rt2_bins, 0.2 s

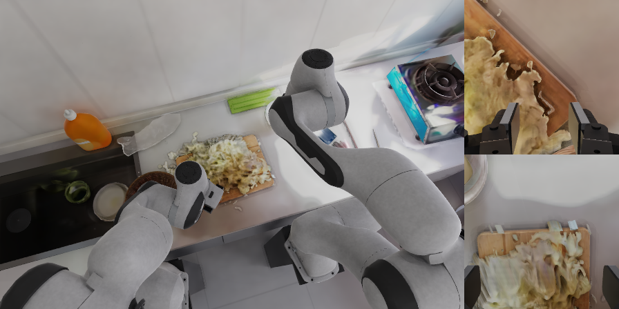R 336 -270 516, 1 2 -100, -100 0 -1, 85. L 234 74 312, 2 1 -100, -73 68 -1, 36. Camera -44 32 1372, 36 -11 -93, -28 -96 0

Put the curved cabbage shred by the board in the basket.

0 128 128 128 128 128 128 0 118 106 125 128 128 128 148
